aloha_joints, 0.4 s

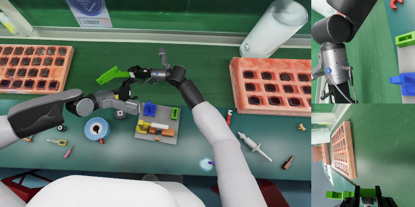R joints 44 9 -46 -49 118 43 -15, 560 105 109, 28 85 -45, -17 -41 -89, 24. L joints -77 62 103 -119 -18 22 -12, 433 69 181, 52 -55 -65, -76 4 -65, 66. Camera 142 -32 841, 33 1 -94, 4 -100 0
[-1.337, 1.084, 1.806, -2.084, -0.312, 0.381, -0.205, 0.94, 0.774, 0.157, -0.797, -0.854, 2.064, 0.756, -0.269, 0.34]

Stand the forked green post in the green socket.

[-1.550, 1.069, 1.884, -2.109, -0.327, 0.350, -0.516, 0.95, 0.774, 0.157, -0.797, -0.854, 2.064, 0.756, -0.269, 0.10]
